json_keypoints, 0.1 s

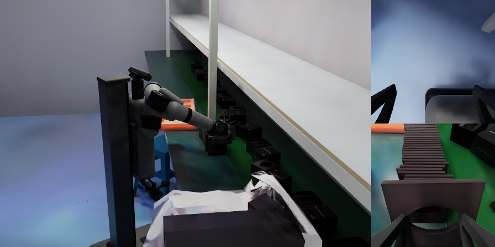R 332 -296 127, 45 75 -49, 86 -50 2, 55. L 278 216 -494, 53 0 -85, 0 -100 0, 89. Base. Camera -815 -1687 840, 52 78 -34, 83 -56 0
{"right": {"points": [278.2, -385.9, 185.2, 299.4, -277.1, 125.8, 364.4, -314.9, 127.4]}, "left": {"points": [214.0, 216.5, -391.9, 277.6, 161.9, -493.5, 278.0, 270.9, -493.5]}, "base": [0.0, 0.0, 0.000]}

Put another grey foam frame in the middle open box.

{"right": {"points": [301.2, -396.8, 199.7, 313.9, -290.8, 130.9, 386.8, -330.8, 133.0]}, "left": {"points": [214.0, 216.4, -391.9, 277.6, 161.9, -493.6, 277.9, 270.9, -493.5]}, "base": [0.0, 0.0, 0.001]}
